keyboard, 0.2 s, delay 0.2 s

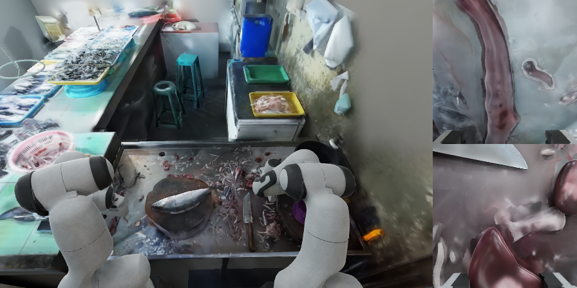R 321 1086 618, 4 100 0, -14 0 99, 49. L -559 1050 428, -5 95 -32, 99 1 -14, 62. Camera 1129, 1 73 68, 100 -1 0

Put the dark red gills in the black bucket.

R> x2 L> f1 x1
